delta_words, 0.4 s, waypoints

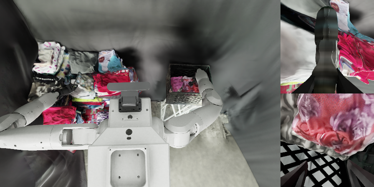R 584 1352 837, 25 96 14, -44 -1 90, 68. L -534 1152 675, 49 53 70, 74 -67 -1, 28. Camera 1525, 0 88 47, 100 0 0

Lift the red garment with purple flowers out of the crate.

R left 1 down 9 tipaway 0 open 2 L left 13 down 28 near 1 tipnear 7 ccw 1 tipright 10 close 28
